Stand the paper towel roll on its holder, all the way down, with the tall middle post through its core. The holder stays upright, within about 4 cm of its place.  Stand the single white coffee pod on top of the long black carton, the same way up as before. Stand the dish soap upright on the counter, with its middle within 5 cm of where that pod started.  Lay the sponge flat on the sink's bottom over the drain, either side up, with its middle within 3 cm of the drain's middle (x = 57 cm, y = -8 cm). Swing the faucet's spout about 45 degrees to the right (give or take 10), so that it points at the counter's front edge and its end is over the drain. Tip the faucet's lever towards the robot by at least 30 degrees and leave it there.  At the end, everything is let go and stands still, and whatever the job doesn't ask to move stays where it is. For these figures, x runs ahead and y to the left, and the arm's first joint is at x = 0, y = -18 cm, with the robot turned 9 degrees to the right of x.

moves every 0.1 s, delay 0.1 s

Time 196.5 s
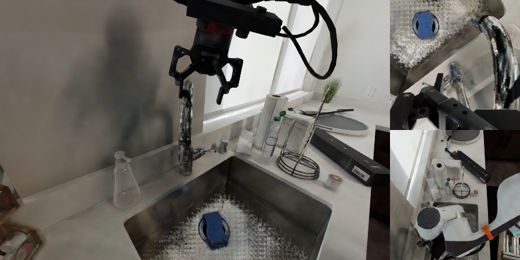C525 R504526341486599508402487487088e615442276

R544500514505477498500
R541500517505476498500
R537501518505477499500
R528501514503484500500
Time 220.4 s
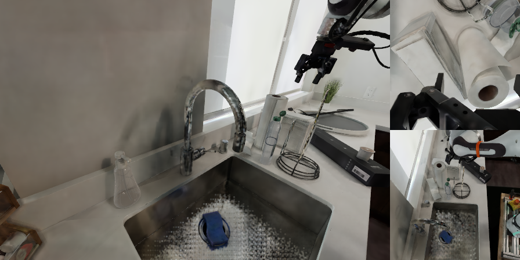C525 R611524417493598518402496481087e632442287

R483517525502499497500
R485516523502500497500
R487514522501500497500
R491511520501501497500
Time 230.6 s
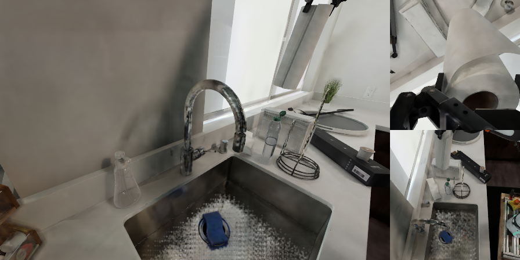C525 R603460414493595529401495490086e631442285

R530477459496514496490
R529489459495514496490
R523498470496512496490
R522503472495511496490
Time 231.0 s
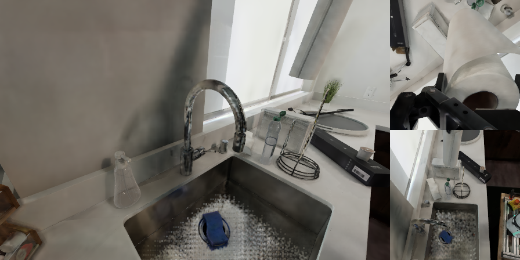C525 R610453401495596527400495499086e633439277

R521506474496510495490
R520507475496510495490
R519506476496509495490
R517504479497509496490
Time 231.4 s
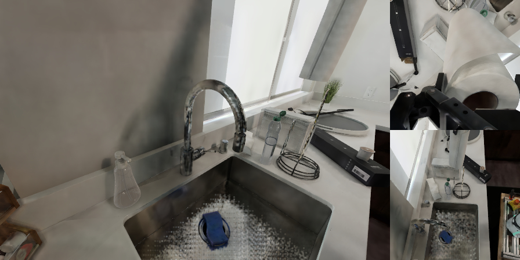C525 R613454395497597524400496504086e635438272

R514503484497508496490
R513503487498507496490
R513503489498507496490
R513503490498507496490
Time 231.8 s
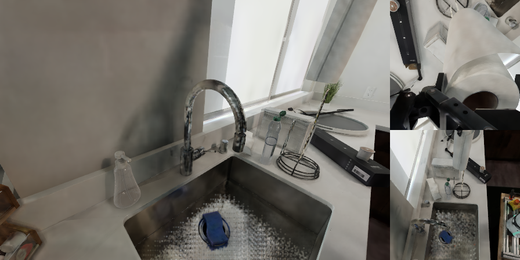C525 R615454391497597523400496506086e636437268

R513502491498507496490
R513502491498507496490
R512501492498507495490
R510501494498506495490
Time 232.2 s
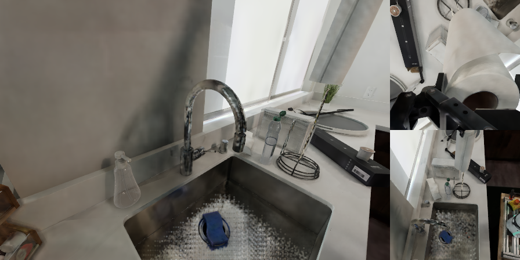C525 R617455388498598522400496507086e637437266

R509500497499506495490
R507500499499506496490
R507500500499506496490
R507500500499505496490
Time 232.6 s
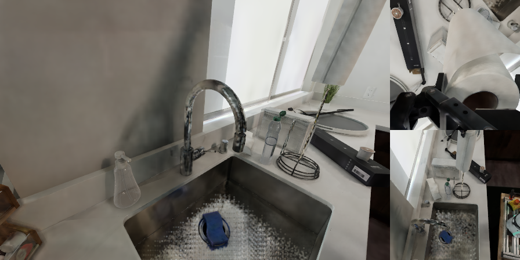C525 R617455387498598521400496508086e637437265

R507500500499505496490
R505500500499504496490
R502499501500503497490
R500499502
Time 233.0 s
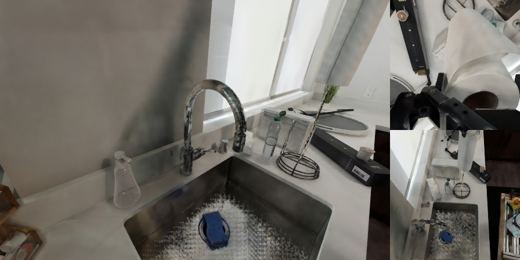C525 R619455387502598521401499512086e637437265

R499498502
R499498502
R500498502
R500499502
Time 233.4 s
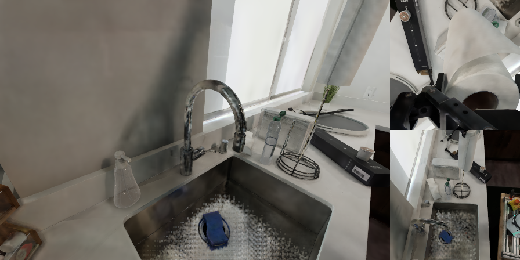C525 R619455387503598521401500513086e637437265

R500499502
R500500502
hold
hold
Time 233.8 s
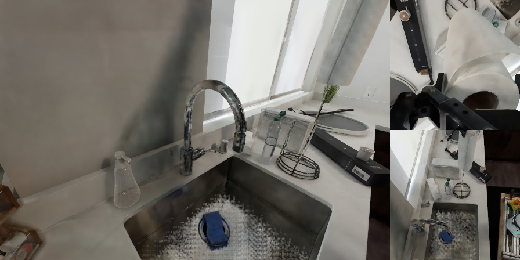C525 R619455387503598521401500513086e637437266

hold
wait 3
R499507499
R497514498
R497522498
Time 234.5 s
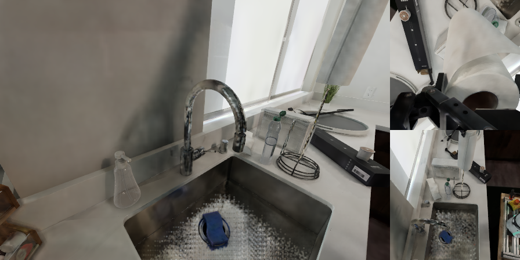C525 R618455387503598521401500513086e637437266

R497529498
R499534499
R499537498
R500543496
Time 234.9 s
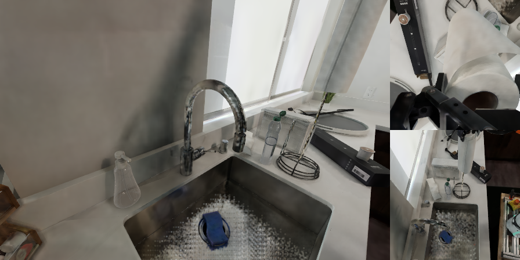C525 R618463388504598518401502512086e637437265

R500548495503500502490
R501548494503500502490
R501550493503500502490
R501551492503501502490
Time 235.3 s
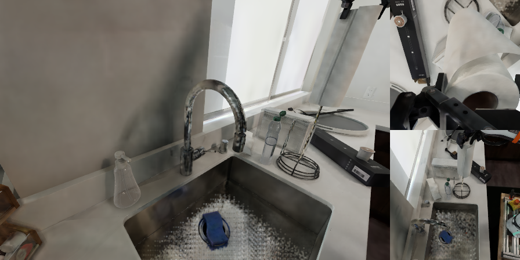C525 R618476389504598518401502512086e638437262

R501551492503501502490
R501552492503501501490
R501553493504500501490
R501552493504500502490
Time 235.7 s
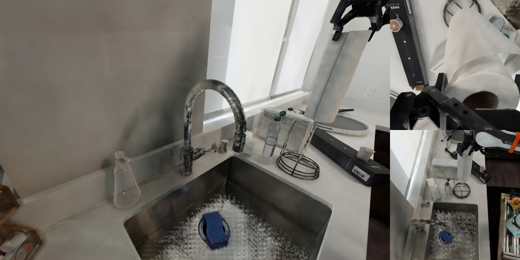C525 R617491389504598517401502512086e639437259

R501552492504500502490
R502552492503501502490
R502551492503501502490
R502551492504501502490
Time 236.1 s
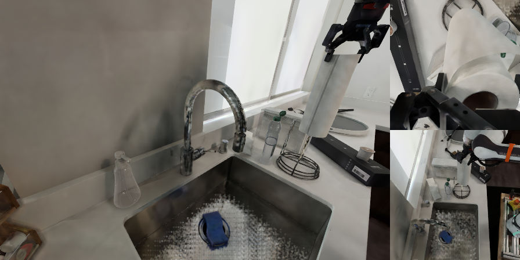C525 R617506388504598517401502512086e639437259

R502551493504501502490
R502550493504501502490
R502547493503501502490
R502542495503501502490
